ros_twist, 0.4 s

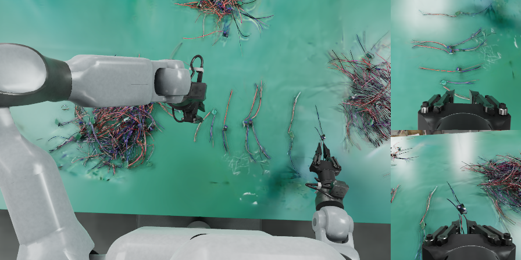R 336 -395 60, 81 -11 -58, -14 -99 0, 16. L 393 5 194, -3 -31 -95, -99 10 0, 30. Camera 145 17 1244, 19 1 -98, 4 -100 0

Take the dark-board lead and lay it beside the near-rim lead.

right_twist: {linear: {x: -0.002, y: 0.001, z: -0.097}, angular: {x: 0.00, y: 0.00, z: 0.00}}
right_gripper: {position: 0.000}
left_twist: {linear: {x: 0.000, y: 0.000, z: 0.000}, angular: {x: 0.00, y: 0.00, z: 0.00}}
left_gripper: {position: 0.031}
